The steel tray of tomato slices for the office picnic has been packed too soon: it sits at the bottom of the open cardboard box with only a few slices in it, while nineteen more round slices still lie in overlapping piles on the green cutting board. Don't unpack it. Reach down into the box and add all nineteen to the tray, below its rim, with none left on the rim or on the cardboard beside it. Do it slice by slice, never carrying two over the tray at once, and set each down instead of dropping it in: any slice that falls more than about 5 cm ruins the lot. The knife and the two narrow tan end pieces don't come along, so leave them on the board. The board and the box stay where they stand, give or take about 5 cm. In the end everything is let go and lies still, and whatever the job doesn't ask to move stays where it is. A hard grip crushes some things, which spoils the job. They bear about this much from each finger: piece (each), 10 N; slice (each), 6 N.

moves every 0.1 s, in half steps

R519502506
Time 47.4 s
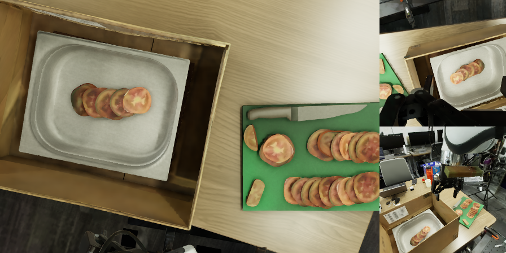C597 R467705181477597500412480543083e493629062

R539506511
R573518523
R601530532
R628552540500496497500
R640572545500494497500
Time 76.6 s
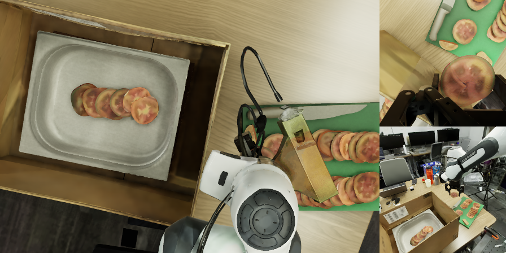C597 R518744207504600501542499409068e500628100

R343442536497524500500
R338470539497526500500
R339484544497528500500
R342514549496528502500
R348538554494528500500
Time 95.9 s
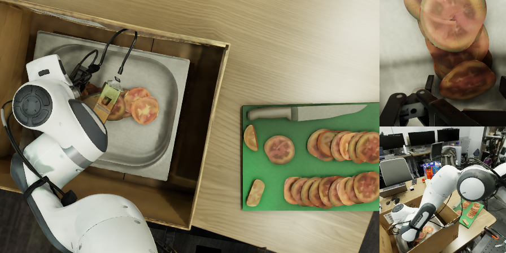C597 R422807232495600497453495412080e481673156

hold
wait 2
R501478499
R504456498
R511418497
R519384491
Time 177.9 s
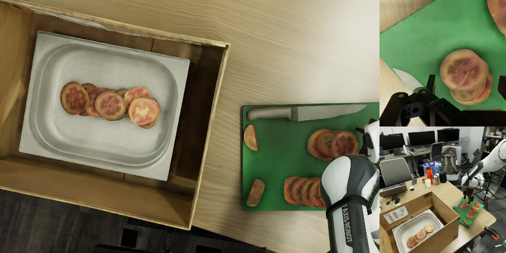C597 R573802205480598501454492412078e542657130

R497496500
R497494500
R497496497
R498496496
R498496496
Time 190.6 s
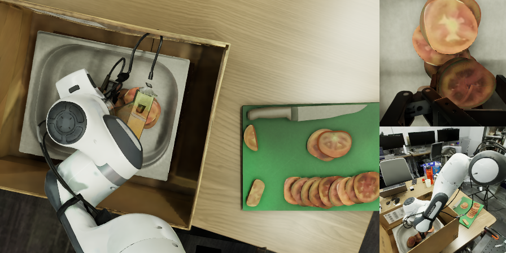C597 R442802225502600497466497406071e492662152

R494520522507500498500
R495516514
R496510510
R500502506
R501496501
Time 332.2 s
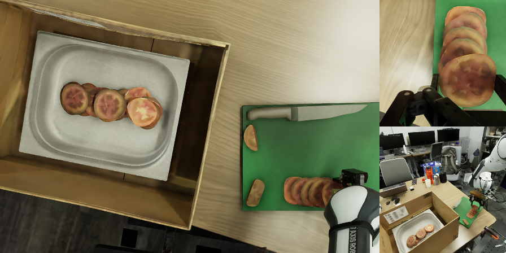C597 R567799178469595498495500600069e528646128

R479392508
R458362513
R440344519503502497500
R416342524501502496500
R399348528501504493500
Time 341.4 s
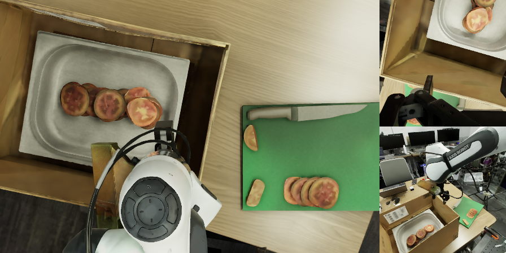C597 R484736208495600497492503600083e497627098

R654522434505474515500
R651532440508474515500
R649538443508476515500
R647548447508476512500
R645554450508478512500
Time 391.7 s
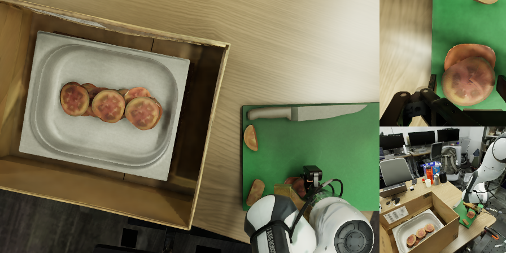C597 R551809177491600499496501600074e521647133

R503506503
R501504501
hold
hold
hold
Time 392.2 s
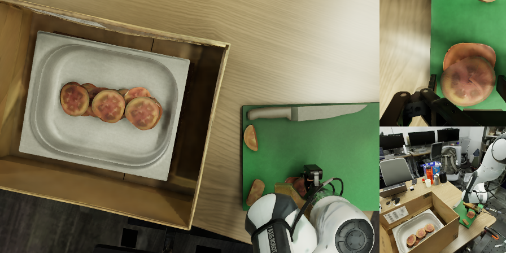C597 R551810178491600499496501600074e522647134

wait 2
R500498500500500497493
R500498500500500497493
R500498500499500499494
R497496497
R497480497
R497466497
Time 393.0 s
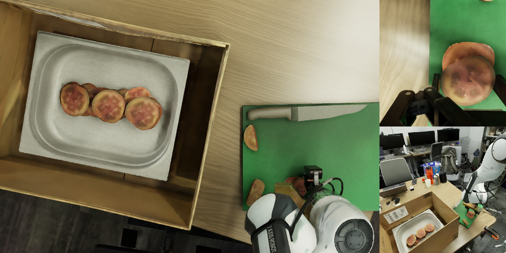C597 R551810178491600499496501600068e521647134

R499452499
R498440496
R494446492
R491456486
R488468481
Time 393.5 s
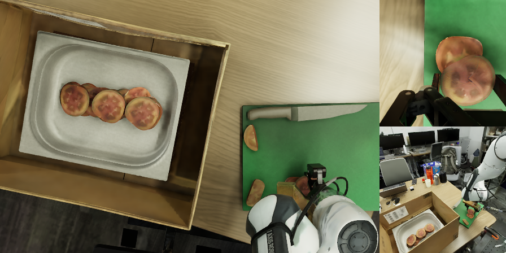C597 R553805180492600501495499600068e519644131

R486478479
R489482479
R489484485
R494486492
R497490497
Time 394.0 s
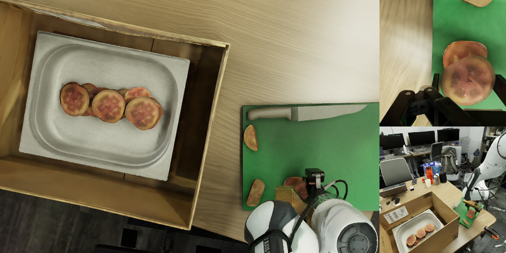C597 R551802178491600498496502600068e518642129

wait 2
R501504501
R501506501
R501506501
R501506501
R501506501
R501506501
R501506501
R501506501
R501506501
R503504503
R503504503
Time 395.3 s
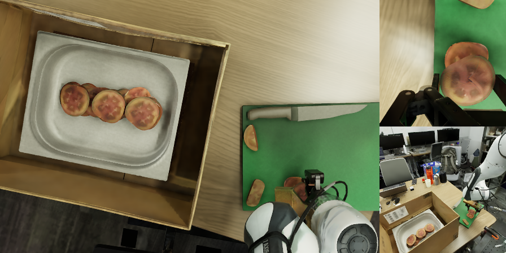C597 R551802177491600498496502600068e518642128

R503502506
R503500506
R503500506
R503500506
R502500504
hold
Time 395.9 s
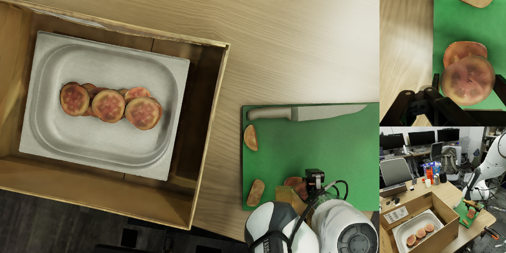C597 R551802178491600498496502600068e518642128

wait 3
R500478500
R500456500
R497414500
R493376499
R476336497
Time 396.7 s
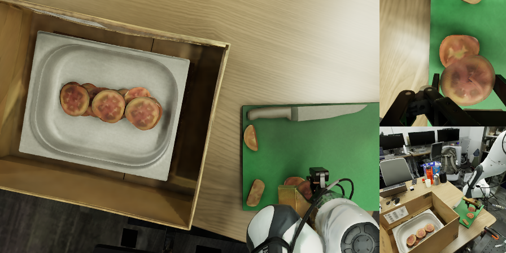C597 R553794180493600498495502600068e516639123

R460308496500504503500
R436300496501506501500
R418302496501506501500
R394320501500508500500
R380336508500508500500
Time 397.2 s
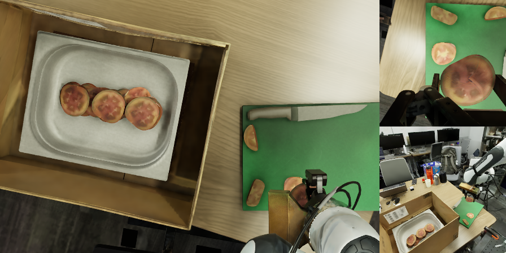C597 R544762186494600499497500600068e507628099

R364360517500508497500
R355378523498508496500
R350400532497508494500
R346414539495510493500
R344434545497510492500
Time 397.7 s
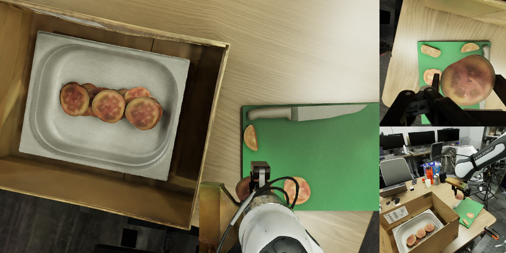C597 R516742194497600501501499600068e501626086

R342446549495512490500
R343460552495512490500
R344472556495512490500
R345486562495514490500
R345494565494514489500
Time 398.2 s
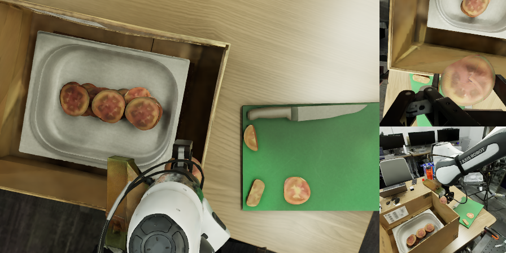C597 R488734204501600503506496600068e498626090

R345512567492514490500
R343524569492512490500
R351550570492512490500
R355572568494512489500
R365596566495512490500
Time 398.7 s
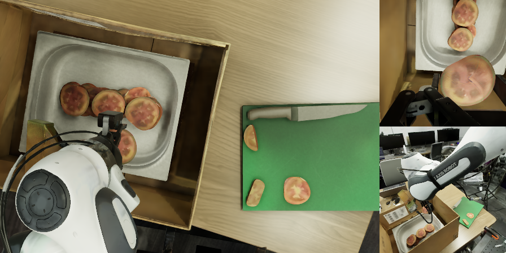C597 R456741216507600503512496599068e491631110

R370614563494510492500
R381628563495510493500
R387638562500508494500
R397648560501508496500
R404656556501508496500
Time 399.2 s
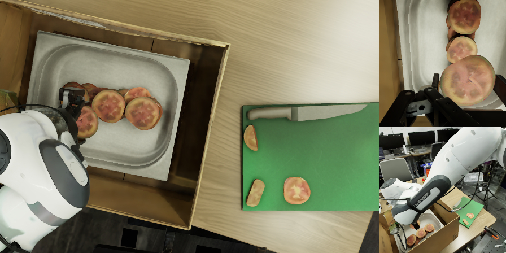C597 R437762224511599501515498599068e483642131

R420654549501506496500
R434650546501506496500
R453634541
R465618536
R477588528
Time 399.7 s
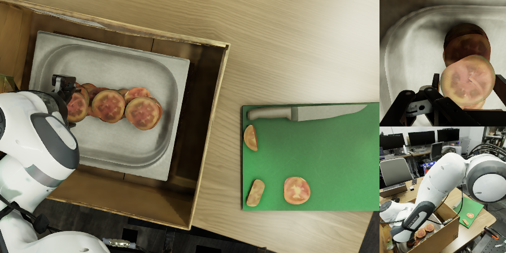C597 R425791229512599499518499598068e474661147

R487564523
R491538519
R495522514
R496510513
R499502510
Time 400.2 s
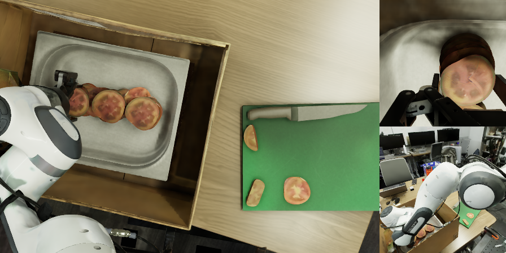C597 R423799230512599499518499598068e472667150

R499500507
R499498507
R500500506
R500500506
R499500504
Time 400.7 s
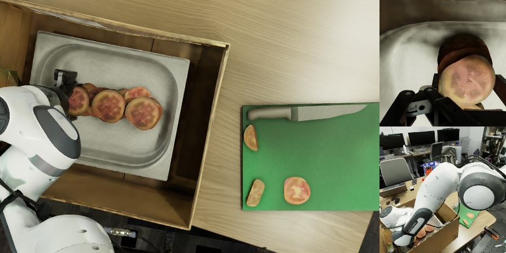C597 R423799231512599500519498598068e472667150

hold
hold
hold
hold
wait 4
R500500500500498500508
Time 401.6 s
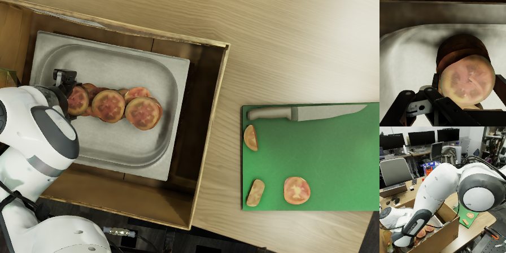C597 R423799231513599501519497598068e471667150

R500498500500498500508
R500498500500500500507
hold
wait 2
R503478497
R504456496
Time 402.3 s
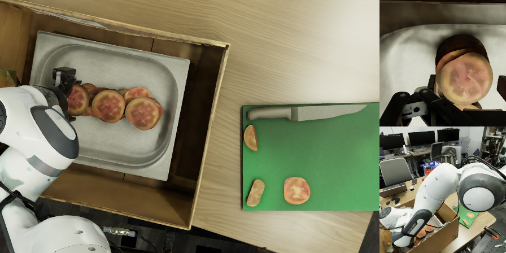C597 R423798232513599501519496598076e471666149

R514416491
R526382483
R548346468497504500500
R565326449494508500500
R587320430493512502500
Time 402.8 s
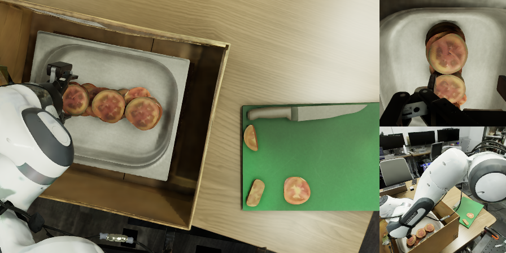C597 R427778235513599505522492597076e475657143

R599322417492516503500
R613334408493520505492
R620346400493522505492
R631362394495526506493
R636374391495528506500
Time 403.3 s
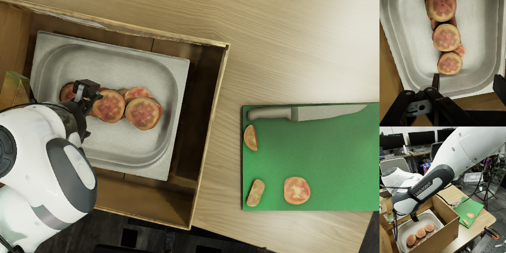C597 R446749227512599504537492593067e486638125

R646394386496534507500
R653408385496536507500
R661438381498542509500
R662460380498546509500
R664484378499550510500
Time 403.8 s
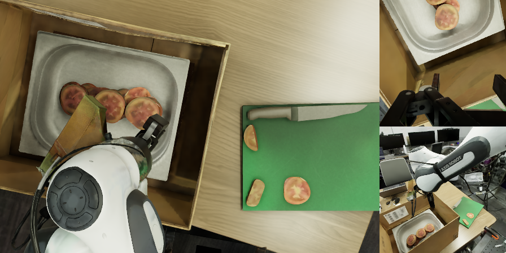C597 R475735214510599502559492581067e495629104

R661498381499552510500
R657510386501554511500
R650518393505554512500
R645530399505552512500
R641540401505552512500
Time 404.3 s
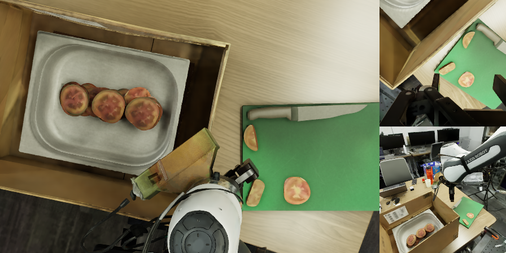C597 R508738198508600498582495558067e500626089

R634558405505548512500
R629572411506546511500
R618592420505542510500
R610608426505538510500
R593628439505532507500
